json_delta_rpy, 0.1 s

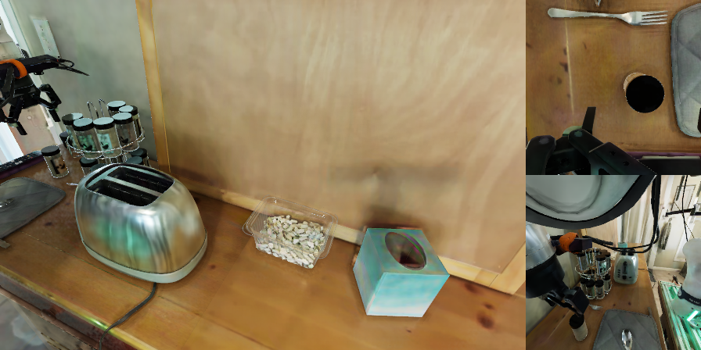R 462 322 151, 3 -21 -98, -100 -1 -3, 88. Camera 87 -550 528, 75 35 -57, 45 -89 5

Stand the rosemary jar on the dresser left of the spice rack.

{}
